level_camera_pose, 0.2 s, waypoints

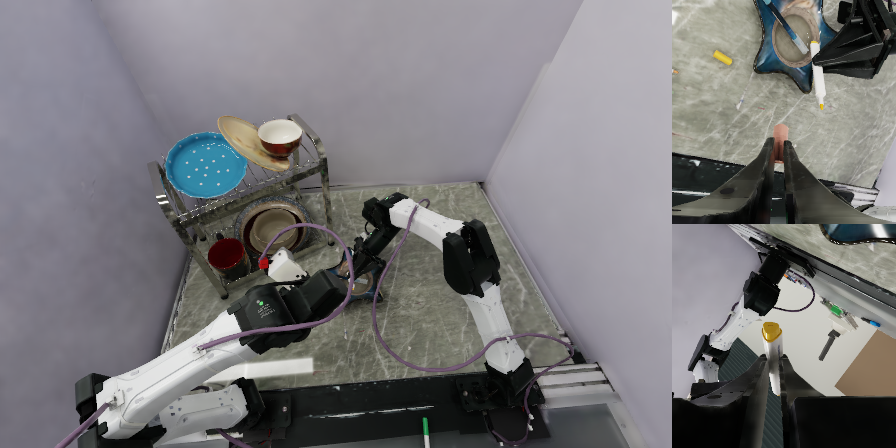R 21 704 385, -67 54 -52, 74 55 -38, 11. L -47 604 270, 6 73 69, 75 -49 45, 9. Camera 850, -2 78 63, 100 3 0
R505676346433554448574555462011 L488651318506573569575451545009

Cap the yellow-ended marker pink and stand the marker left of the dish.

R505677347434554448575554462000 L502652322511573568565443550000
